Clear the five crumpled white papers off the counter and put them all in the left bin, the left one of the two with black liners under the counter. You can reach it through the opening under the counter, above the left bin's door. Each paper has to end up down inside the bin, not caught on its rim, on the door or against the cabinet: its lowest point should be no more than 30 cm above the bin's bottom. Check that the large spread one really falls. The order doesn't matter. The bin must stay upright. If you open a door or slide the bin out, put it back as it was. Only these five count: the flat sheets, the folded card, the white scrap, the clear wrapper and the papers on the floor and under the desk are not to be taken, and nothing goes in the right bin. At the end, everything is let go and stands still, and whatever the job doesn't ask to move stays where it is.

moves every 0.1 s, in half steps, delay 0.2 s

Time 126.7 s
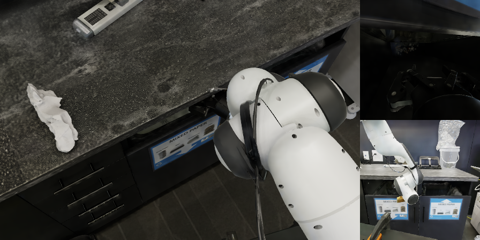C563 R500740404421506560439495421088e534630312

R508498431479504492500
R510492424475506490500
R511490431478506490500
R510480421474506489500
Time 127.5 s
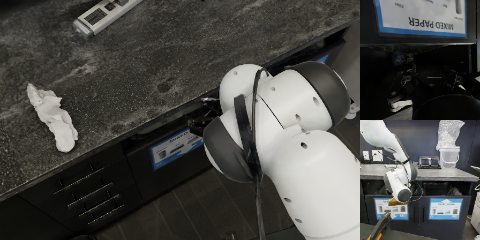C563 R501744384424527559436487424088e528615306

R510460445478504490500
R505446442477504489500
R503440441472506487500
R500424433466506482500
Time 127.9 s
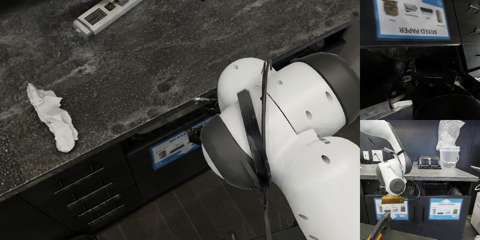C563 R502740373427540556434483426088e527602300

R491404430464506481500
R480376429462504478500
R474358429460504476500
R467342436462504475500
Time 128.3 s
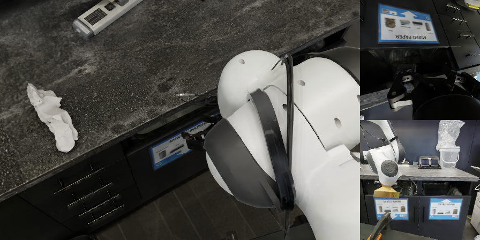C563 R501734363433557548432479430088e528587290

R464336441466506477500
R459342448471506480500
R456356451476508482500
R456378456481508485500
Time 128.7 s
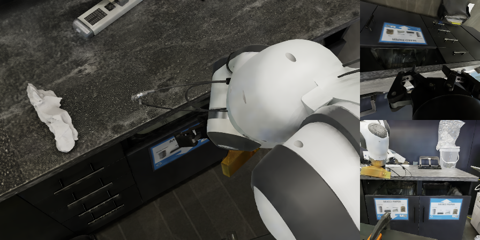C563 R496714352444576534429478433088e537569274

R457396461484508488500
R460414464488508489500
R461426465489510491500
R459436466493510493500
